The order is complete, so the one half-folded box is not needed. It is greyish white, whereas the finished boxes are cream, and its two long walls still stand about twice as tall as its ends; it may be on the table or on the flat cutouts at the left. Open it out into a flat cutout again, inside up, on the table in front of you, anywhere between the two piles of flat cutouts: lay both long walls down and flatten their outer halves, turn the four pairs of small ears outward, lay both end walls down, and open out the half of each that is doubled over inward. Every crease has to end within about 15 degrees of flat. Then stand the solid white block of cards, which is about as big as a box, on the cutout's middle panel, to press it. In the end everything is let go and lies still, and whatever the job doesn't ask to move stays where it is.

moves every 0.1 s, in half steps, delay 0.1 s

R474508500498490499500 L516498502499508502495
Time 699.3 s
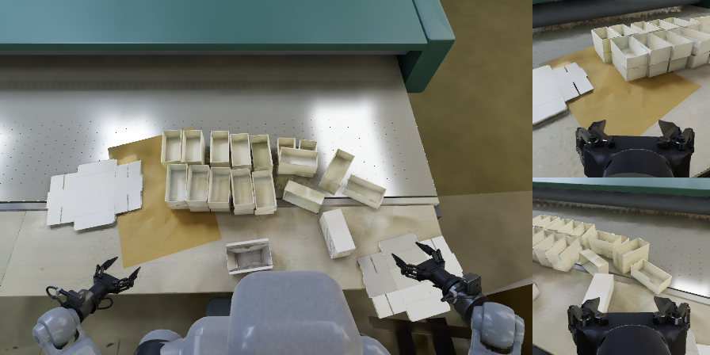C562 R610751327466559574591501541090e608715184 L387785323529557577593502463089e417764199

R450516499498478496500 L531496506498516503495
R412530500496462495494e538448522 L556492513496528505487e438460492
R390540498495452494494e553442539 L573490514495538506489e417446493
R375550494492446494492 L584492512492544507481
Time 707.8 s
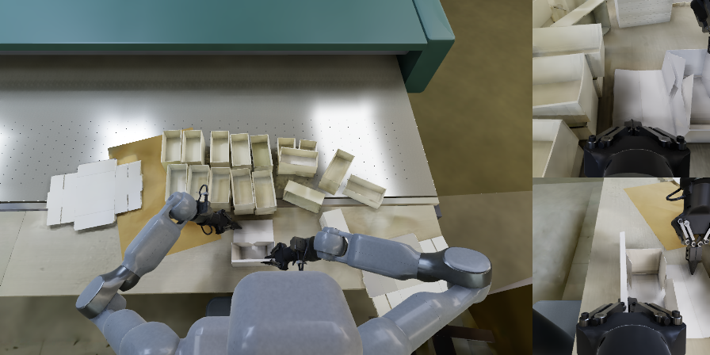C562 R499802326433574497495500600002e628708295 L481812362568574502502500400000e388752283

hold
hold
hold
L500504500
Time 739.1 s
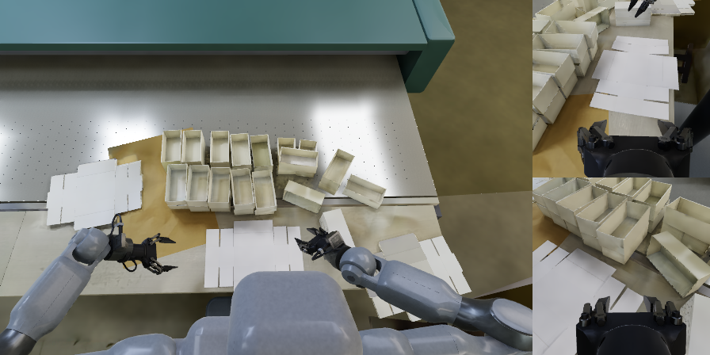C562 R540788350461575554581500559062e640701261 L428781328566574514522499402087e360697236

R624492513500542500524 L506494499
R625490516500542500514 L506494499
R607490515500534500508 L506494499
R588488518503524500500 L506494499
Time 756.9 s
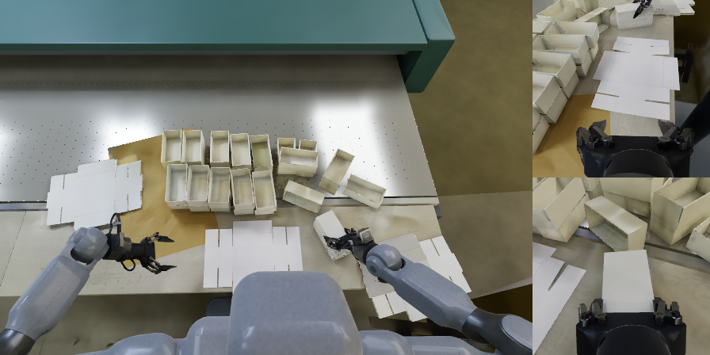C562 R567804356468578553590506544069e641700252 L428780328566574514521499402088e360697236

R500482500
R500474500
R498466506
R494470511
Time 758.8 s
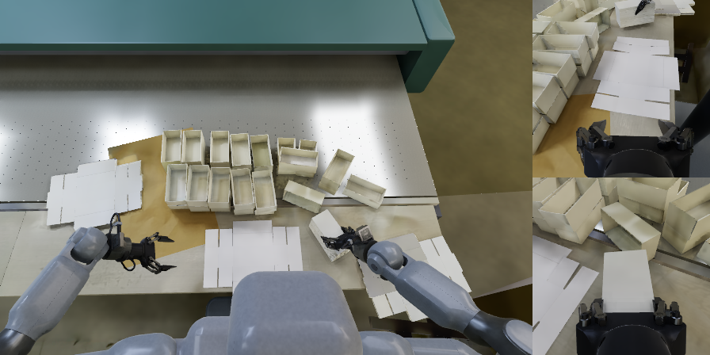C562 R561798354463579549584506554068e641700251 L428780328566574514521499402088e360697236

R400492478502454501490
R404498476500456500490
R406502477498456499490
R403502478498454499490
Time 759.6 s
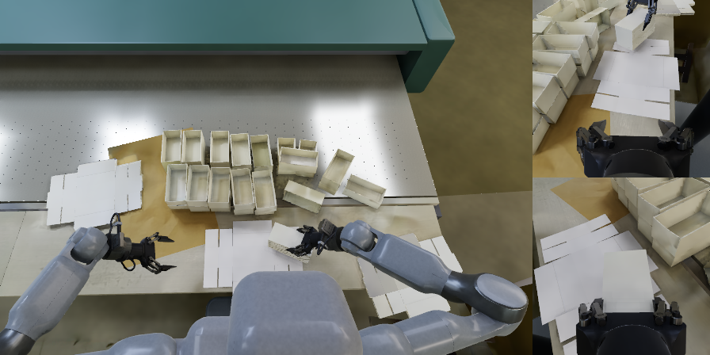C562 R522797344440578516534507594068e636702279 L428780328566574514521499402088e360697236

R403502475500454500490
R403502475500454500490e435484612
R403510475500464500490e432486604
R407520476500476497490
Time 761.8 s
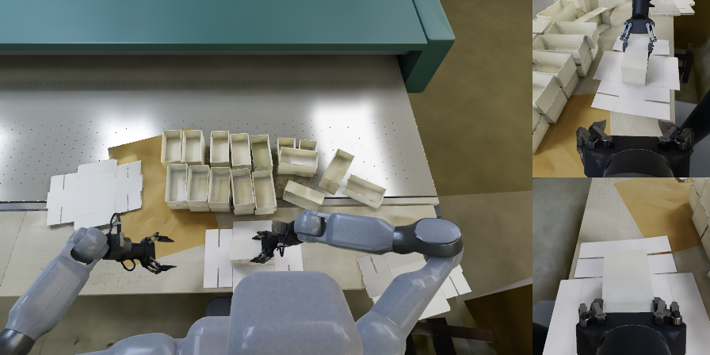C562 R489804336438578492495506600068e614703313 L428780328566574514521499402088e360697236

R501502498500500500522
R500502500500500500519
R502502501500500500506
hold
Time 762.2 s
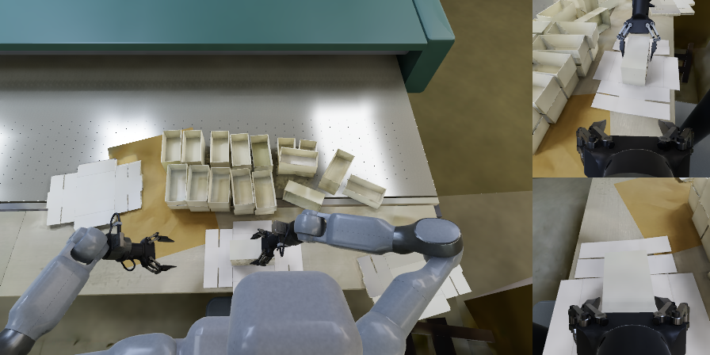C562 R489804336438578492495506600089e614703313 L428780328566574514521499402088e360697236

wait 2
R517480501
R533460503
R557430511
R576412513
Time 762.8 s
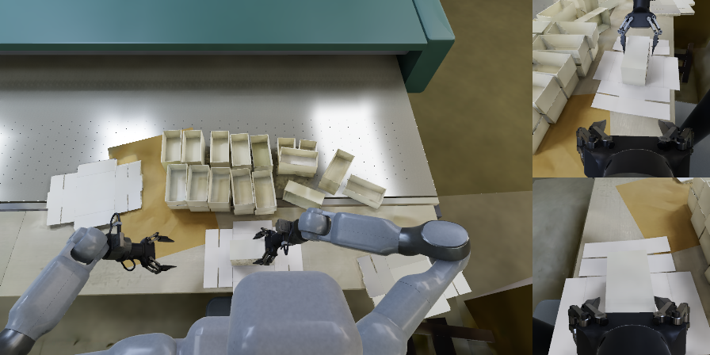C562 R493799335438578491495507600089e618700309 L428780328566574514521499402088e360697236

R594412520
R604420520e560458407
R593438517e548470416
R579452516
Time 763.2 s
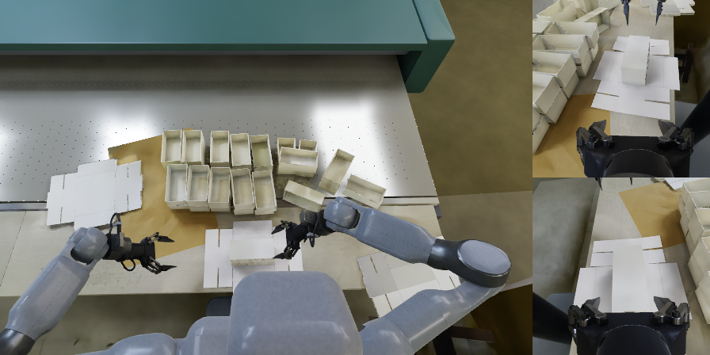C562 R511783337438578491494507600089e629692294 L428780328566574514521499402088e360697236

R542474508
R514490508
hold
hold
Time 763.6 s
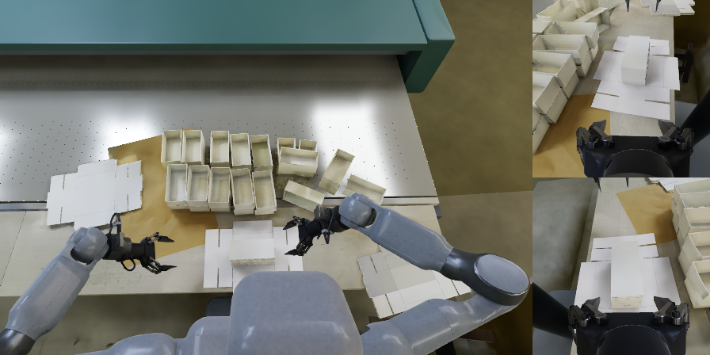C562 R518779338438578492495506600089e633691286 L428780328566574514521499402088e360697236

hold
hold
hold
hold
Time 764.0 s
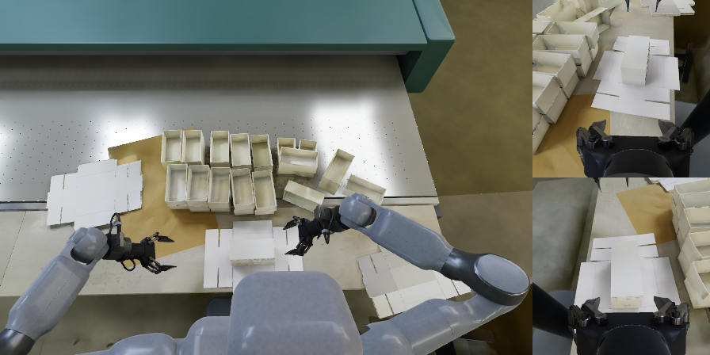C562 R519779338438578492495506600089e633691286 L428780328566574514521499402088e360697236

hold
hold
hold
hold
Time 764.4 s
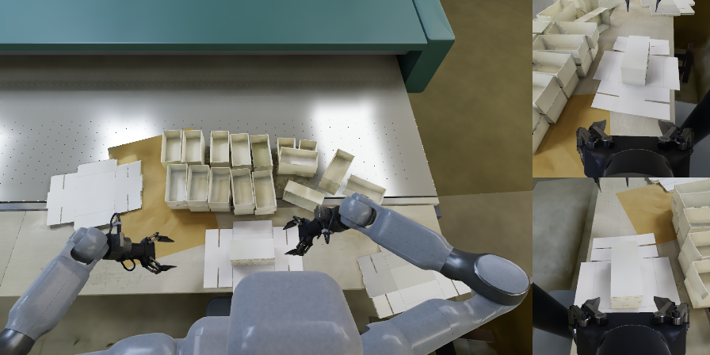C562 R519779338438578492495506600089e633691286 L428780328566574514521499402088e360697236

hold
hold
hold
hold
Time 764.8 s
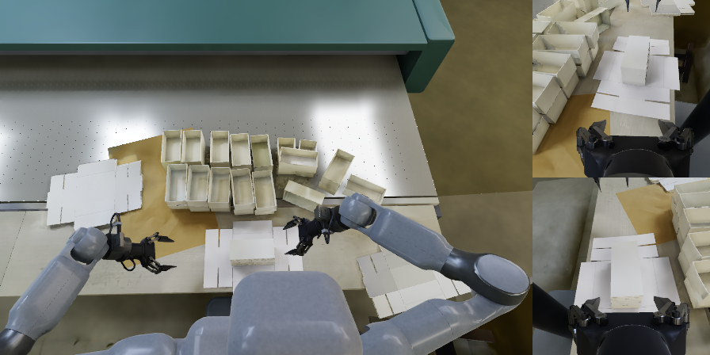C562 R519779338438578492495506600089e633691286 L428780328566574514521499402088e360697236

done
